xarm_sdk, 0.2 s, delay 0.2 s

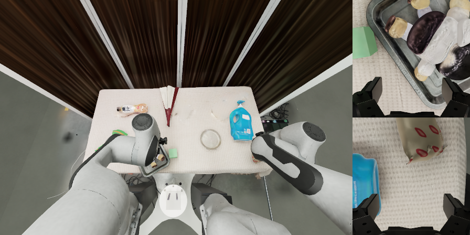R 309 -458 139, 0 -1 -100, -100 4 0, 76. L 329 94 126, -1 0 -100, 4 100 0, 72. Camera 182 -19 861, 38 0 -92, 2 -100 1
right.set_servo_cartesian([308.7, -458.3, 138.5, -179.9, -0.3, -92.5])
right.set_gripper_position(758)
left.set_servo_cartesian([329.5, 94.4, 126.0, 179.8, -0.8, 177.6])
left.set_gripper_position(719)

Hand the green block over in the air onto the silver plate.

right.set_servo_cartesian([308.5, -458.6, 138.3, -179.9, -0.3, -92.5])
left.set_servo_cartesian([319.3, 70.6, 128.2, 180.2, 0.3, 201.0])
